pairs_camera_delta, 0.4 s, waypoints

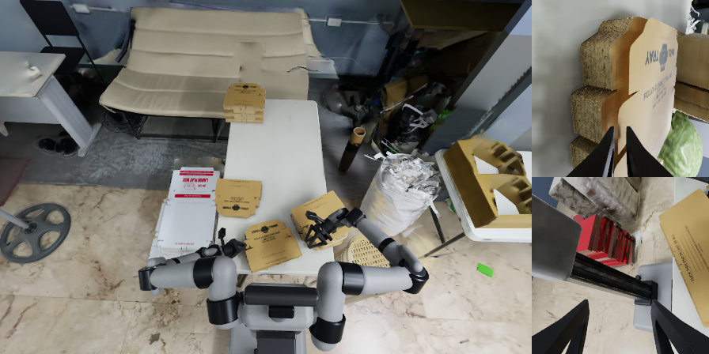R 183 281 1179, -73 68 12, -12 -29 95, 49. L -108 336 1356, 71 -6 70, 54 -59 -60, 9. Camera 1384, 2 -54 -84

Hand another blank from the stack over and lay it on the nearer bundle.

R: rotation rx=+0.0 ry=-0.1 rz=-0.1 grip=+2 | L: position x=-20 y=+4 z=-12 rotation rx=-0.2 ry=-0.3 rz=+0.0 grip=+13
